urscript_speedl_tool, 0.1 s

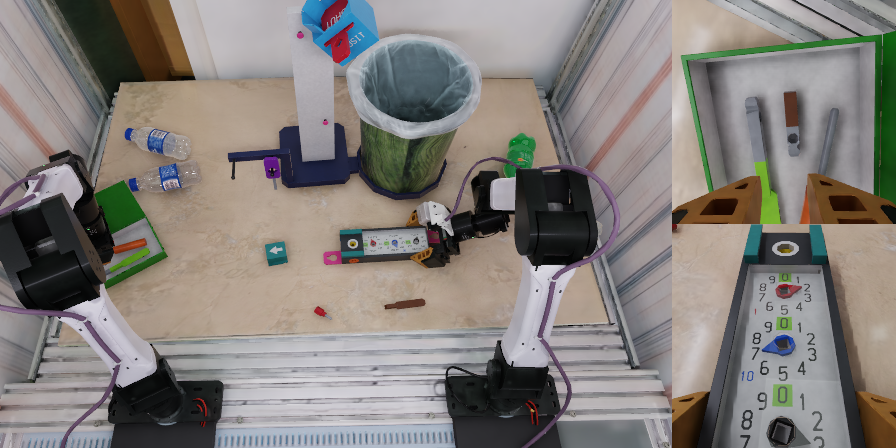R 161 944 490, -86 50 -4, -6 -3 100, 68. L -490 912 444, -18 97 -13, -48 3 88, 18. Camera 967, 0 87 49, 100 1 0

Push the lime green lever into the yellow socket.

speedl(in_tool([0.000, 0.000, 0.000, 0.00, 0.00, 0.00]), a=5) # right
rq_move(181) # right
speedl(in_tool([-0.087, 0.002, -0.013, 0.13, 0.12, 0.05]), a=5) # left
rq_move(205) # left
